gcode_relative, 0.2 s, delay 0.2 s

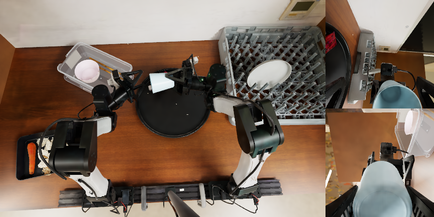R 412 -7 209, 17 98 -1, -1 -1 -100, 63. L 434 101 182, 65 -76 -6, 9 -1 100, 92. Camera 26 34 897, 36 -2 -93, -5 -100 0

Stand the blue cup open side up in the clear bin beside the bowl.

T1 G91 G1 X0.0 Y0.0 Z0.0 A0.0 B0.0 C0.0 S21.7
T2 G91 G1 X-2.6 Y-4.8 Z6.3 A-0.3 B-1.1 C-1.6 S93.4
